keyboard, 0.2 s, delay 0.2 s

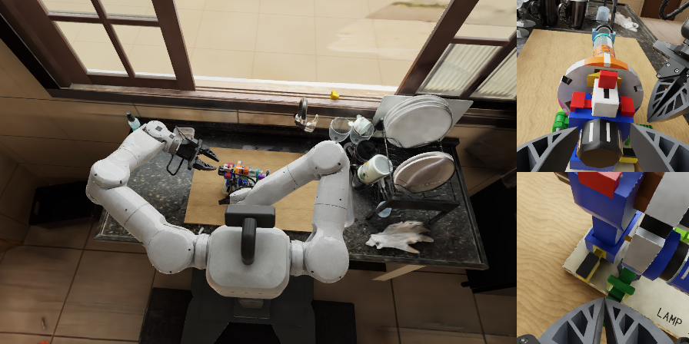R -85 1125 488, -20 82 53, 94 1 35, 0. L -166 1047 593, 87 45 -22, -17 -15 -97, 48. Camera 1209, 1 88 47, 100 -1 0

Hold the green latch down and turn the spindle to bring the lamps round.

L> a1 f6 k1 z5
